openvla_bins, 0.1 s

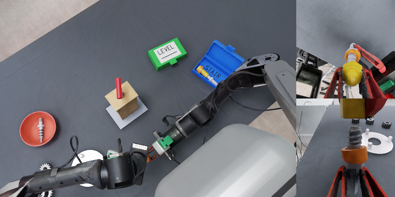R 4 200 772, -76 64 14, -61 -77 21, 13. L -15 195 696, 19 16 97, 20 -97 13, 24. Camera 919, 0 -28 -96

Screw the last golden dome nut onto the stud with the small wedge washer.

128 128 128 128 128 128 0 127 128 131 128 129 126 26
